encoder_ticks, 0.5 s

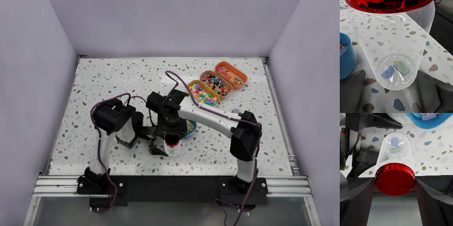R joints 58 109 98 -75 7 58, 180 1 141, 13 -2 -99, -2 -100 2, 64. L joints -29 129 31 78 83 21, 181 11 21, -38 -92 -3, -92 38 -1, 86. Camera -170 11 974, 48 0 -88, 0 -100 0
2707,3287,3162,1192,2132,2713,64,1717,3513,2397,2939,2994,2282,86

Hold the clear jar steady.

2710,3246,3153,1206,2136,2700,85,1811,3350,2197,2945,2902,2297,87
